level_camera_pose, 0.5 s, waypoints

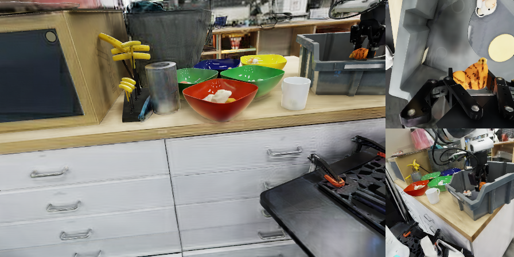R 603 186 812, 3 100 -1, -14 2 99, 56. Camera 305, -4 48 88, 100 7 0
R651546453503600499486502599056

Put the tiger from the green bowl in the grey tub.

R650562452500600500486500599015
